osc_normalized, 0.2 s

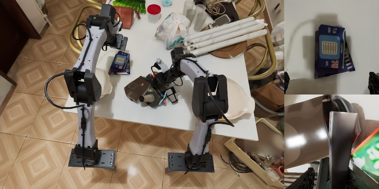R 376 -56 83, -1 63 -78, 55 -64 -53, 37. L 529 156 201, 44 -8 -90, -21 -98 -1, 93. Camera -91 6 858, 46 0 -89, 4 -100 1

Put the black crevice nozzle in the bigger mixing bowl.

[-0.001, 0.000, 0.002, -0.001, -0.005, 0.001, 0.52, -0.003, 0.002, 0.000, 0.000, 0.000, 0.000, -1.00]
